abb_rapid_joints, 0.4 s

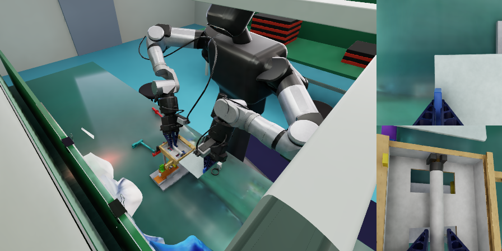R joints -91 -58 102 -115 115 -23 75, 357 -1 154, 16 59 -79, 92 21 34, 20. L joints -51 69 -57 -143 46 93 -8, 313 209 182, 42 9 -90, 23 -97 1, 7. Camera 644 618 871, -39 -65 -65, -86 51 0
T_ROB_R: MoveAbsJ [-91.3,-57.5,102.4,-114.8,115.3,-23.2,74.5], vmax, fine, tool0;
T_ROB_R: g_MoveTo 20.5;
T_ROB_L: MoveAbsJ [-51.3,69.2,-57.1,-143.4,45.5,92.8,-8.0], vmax, fine, tool0;
T_ROB_L: g_MoveTo 7.1;

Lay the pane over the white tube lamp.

T_ROB_R: MoveAbsJ [-92.5,-59.4,102.8,-116.5,113.7,-23.1,73.3], vmax, fine, tool0;
T_ROB_R: g_MoveTo 17.5;
T_ROB_L: MoveAbsJ [-51.9,68.0,-57.4,-142.8,45.4,93.4,-8.1], vmax, fine, tool0;
T_ROB_L: g_MoveTo 0.0;
